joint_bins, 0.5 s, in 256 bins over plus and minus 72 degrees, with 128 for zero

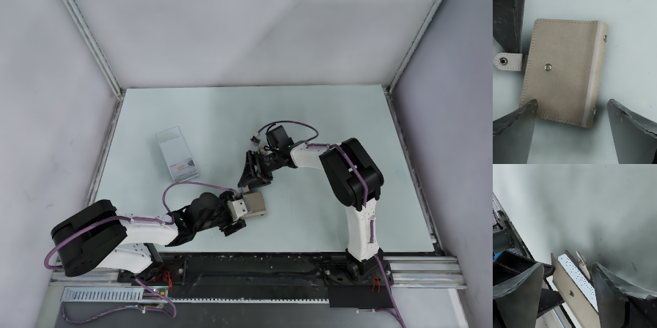R joints 32 119 69 -9 -48 32, 280 29 35, -9 81 -58, 19 -55 -81, 47. L joints -55 76 14 31 4 18, 181 49 31, 43 -74 -52, -90 -37 -22, 67. Camera -173 0 944, 51 3 -86, 1 -100 -2

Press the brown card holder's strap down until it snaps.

129 125 126 127 129 128 146 128 128 128 128 128 128 210
